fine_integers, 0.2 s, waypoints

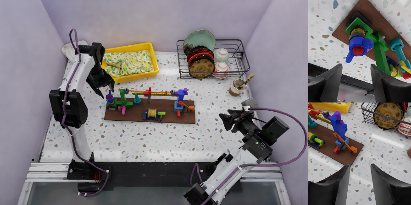R 194 -294 245, 88 42 -22, 44 -90 1, 36. L 349 238 153, -2 0 -100, 64 -77 -1, 50. Camera -159 8 966, 49 -1 -87, 0 -100 1
19412,-29407,24536,-21999,-5179,-17716,3556,34942,23785,15305,-29512,-10626,329,5033

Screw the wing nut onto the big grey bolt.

19411,-29397,24543,-21988,-5175,-17704,3650,35239,23788,15214,-29533,-10788,141,5069
